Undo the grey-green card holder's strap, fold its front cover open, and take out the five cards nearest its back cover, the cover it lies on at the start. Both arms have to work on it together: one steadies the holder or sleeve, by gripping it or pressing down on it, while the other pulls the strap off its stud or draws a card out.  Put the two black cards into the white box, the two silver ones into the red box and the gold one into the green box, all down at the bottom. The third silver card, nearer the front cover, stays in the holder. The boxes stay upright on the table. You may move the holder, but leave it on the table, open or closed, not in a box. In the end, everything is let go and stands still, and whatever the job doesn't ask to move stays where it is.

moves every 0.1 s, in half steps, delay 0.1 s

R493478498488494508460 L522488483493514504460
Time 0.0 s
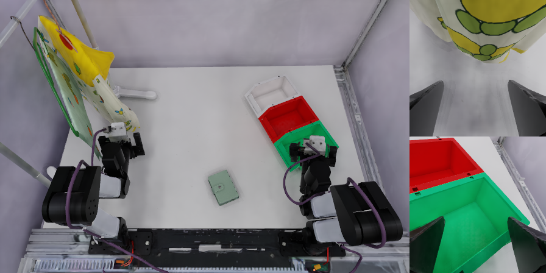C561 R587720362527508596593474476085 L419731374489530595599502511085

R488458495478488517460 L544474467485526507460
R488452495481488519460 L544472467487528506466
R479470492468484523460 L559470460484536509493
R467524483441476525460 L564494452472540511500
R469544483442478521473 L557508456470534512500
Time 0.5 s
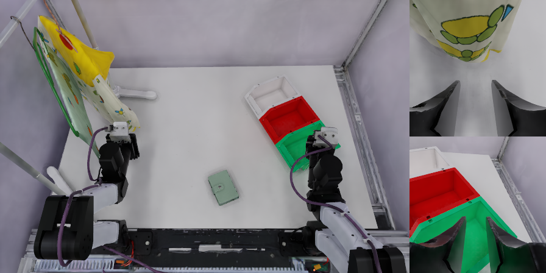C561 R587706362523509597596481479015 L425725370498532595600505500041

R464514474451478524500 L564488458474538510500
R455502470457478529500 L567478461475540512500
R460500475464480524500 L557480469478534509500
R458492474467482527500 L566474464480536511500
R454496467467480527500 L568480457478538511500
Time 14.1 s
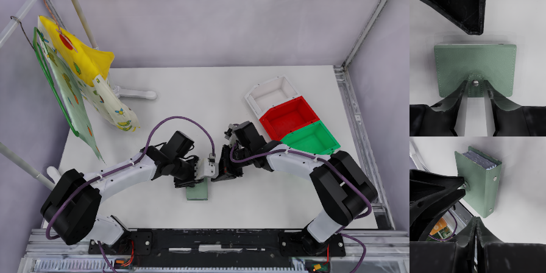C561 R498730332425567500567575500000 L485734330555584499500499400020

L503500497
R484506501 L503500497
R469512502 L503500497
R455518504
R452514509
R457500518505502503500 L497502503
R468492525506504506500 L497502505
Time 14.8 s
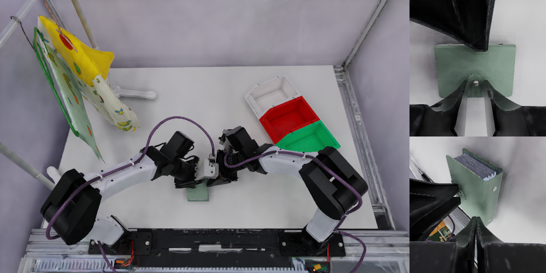C561 R493735330427569496569573499000 L485734329557582497499498400020

R477494526508504506500 L496502506
R484500522506504506500 L496502506
R489506518506502504500 L496502506
R490504514506500504500 L497502503
R493508511 L497502503
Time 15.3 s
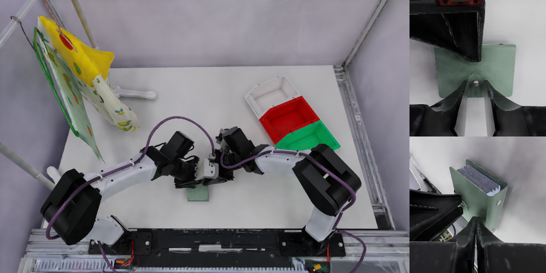C561 R491737332426567499567574500000 L485734329557582497499498400020

R496512508 L497502503
R497516505 L497502505
R501516504 L497502505
R503516503 L497502505
R504516501 L497502505
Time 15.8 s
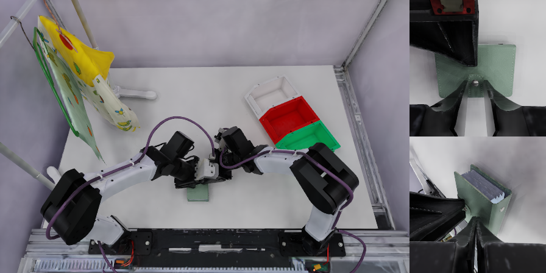C561 R489737333424565500565576501000 L485734329557582497498498400020

R506516500 L497500505
R506516500 L497500503
R506516500 L497500503
R506516500 L497500503
R506514500 L497500503
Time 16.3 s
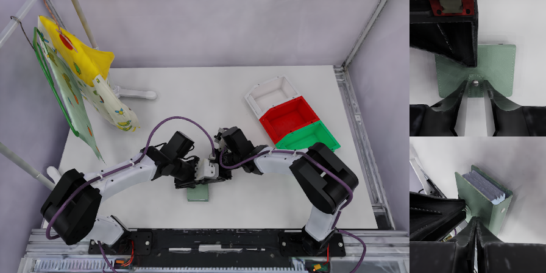C561 R489737333424565500565576501000 L485734329556583497498498400020

R508514499498502494500
R508514499498502494500
R508514499498502494500 L497500503
R508514499498502494500
R508514499498502494500
R508514499498502494500 L499496503500500485490
R508514499498502494500 L496492501499500471490
R508514499498502494500 L494488502500500456490
R508514499498502494500 L494484502501500445490
R508514499498502494500 L497484499502500441490
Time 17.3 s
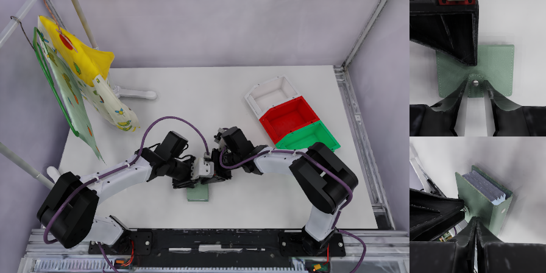C561 R489737333424564500564576501000 L485733329566575497498497400020

R508514499498502494500 L499484498502500441490
R508514499498502494500 L502486499502502455490
R508514499498502494500 L506490498503502472490
R508514499498502494500 L508492499503502484490
R508514499498502494500 L506494500503502489490
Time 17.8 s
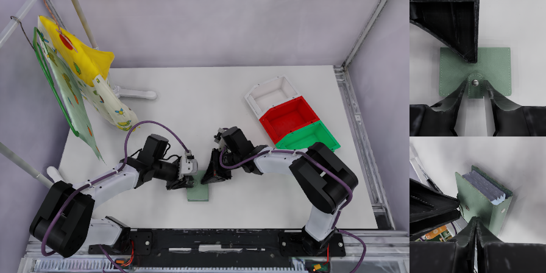C561 R489737333424564500564576501000 L484731329582557497500496400020

R508514499498502494500 L506494500503502489490
R508514499498502494500 L506494500503502491490
R508514499498502494500 L506494500503502491490
R508514498498502494500 L506494500504502492490
R508514499498502494500 L506494500504502494490
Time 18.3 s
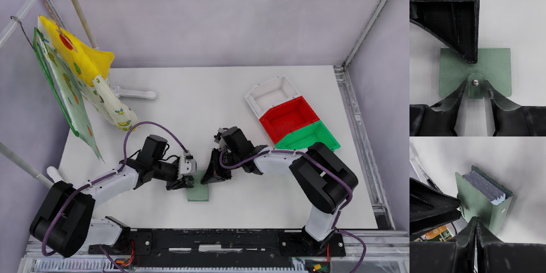C561 R489737333424564499564576501000 L484731329583555498500496400020

R508514499498502494500 L506494500503502495490
R508514499498502494500 L506494500503502495490
R508514499498502494500 L506492500503502495490
R508514499498502494500 L506492500503502495490
R508514499498502494500 L504492501
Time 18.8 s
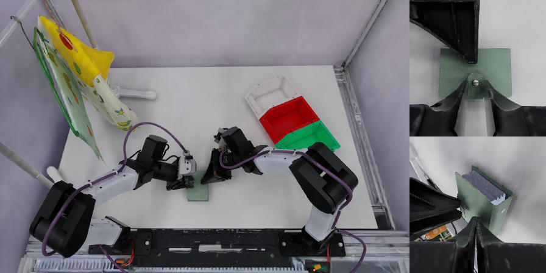C561 R489737333424564499564576501000 L484732329584555498500496400020

R508514499498502494500 L504492501
R508514499498502494500 L486490502504502499508
R508514499498502494500 L468486504503502501500
R508514499498502494500 L453490505502502514500
R510514497498502492500 L444494501503502530500
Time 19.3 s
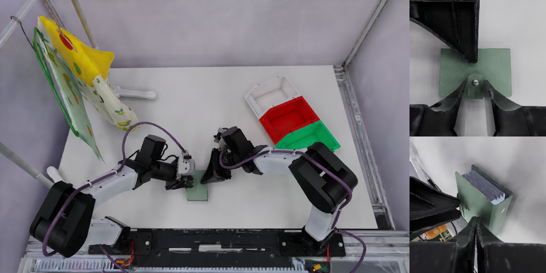C561 R488737333423564500564577502000 L483731329584554498500496400020

R511514496498502492500 L441504500502502546508
R511514496498502492500 L439516501501500556500
R511512494498502492500 L439528501501500561500
R511512494498502492500 L441536500503498560500
R511512494498502492500 L441540500501498556500
